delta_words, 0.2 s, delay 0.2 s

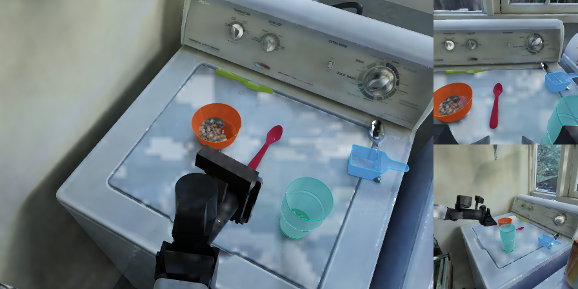R 46 623 317, 51 30 81, 84 -1 -54, 42. Camera 756, -1 84 55, 100 1 0

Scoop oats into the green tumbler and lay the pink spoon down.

R left 3 down 54 away 42 tipaway 8 cw 3 tipright 5 close 1
